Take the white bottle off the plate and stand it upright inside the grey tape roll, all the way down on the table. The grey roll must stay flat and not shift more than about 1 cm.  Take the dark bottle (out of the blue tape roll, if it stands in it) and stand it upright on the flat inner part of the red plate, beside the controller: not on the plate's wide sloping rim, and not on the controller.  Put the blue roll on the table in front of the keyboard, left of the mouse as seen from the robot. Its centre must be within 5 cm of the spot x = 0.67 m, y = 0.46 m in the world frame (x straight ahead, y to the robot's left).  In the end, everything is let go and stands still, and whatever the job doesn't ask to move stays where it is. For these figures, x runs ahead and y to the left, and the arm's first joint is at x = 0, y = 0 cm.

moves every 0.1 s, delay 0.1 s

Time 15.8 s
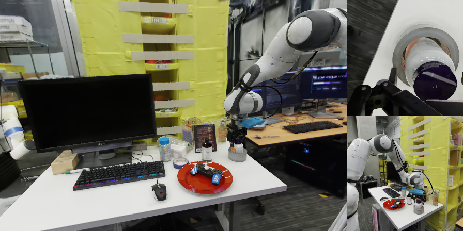C516 R586615475499600501419500442088e611481382

R471435491
R449447490
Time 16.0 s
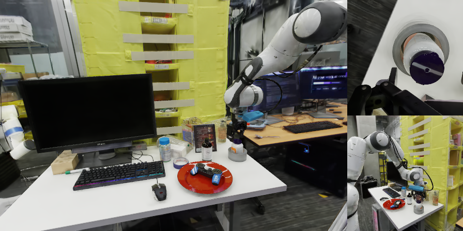C516 R584605475498600501419499441088e613477377

R429471490498501497500
R419492492498502496500
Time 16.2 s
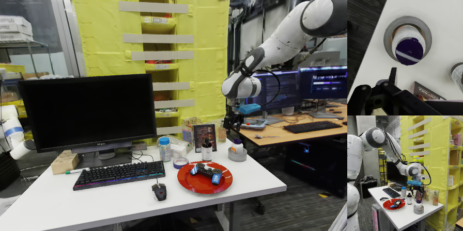C516 R576596473497600502419498441088e613475373

R421506497498502496500
R425513502498502495500
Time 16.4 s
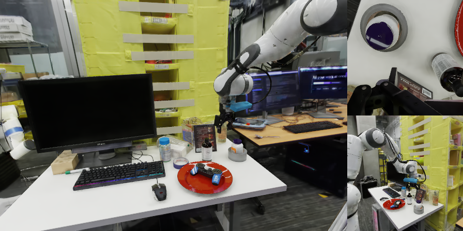C516 R566593471496600501420497441088e611474371

R441515507498502494500
R454514510499503494500
